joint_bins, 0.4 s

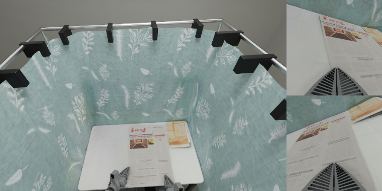R joints -142 -3 -6 -145 16 -13 2, 302 -120 17, 85 22 -48, 4 -93 -37, 0. L joints 121 26 -15 -141 -45 37 -7, 385 169 17, 74 -43 -52, -27 -89 36, 0. Camera -44 45 1291, 70 -3 -71, -6 -100 -2

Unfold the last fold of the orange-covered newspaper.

124 128 125 129 125 133 128 0 129 128 127 128 128 128 127 0
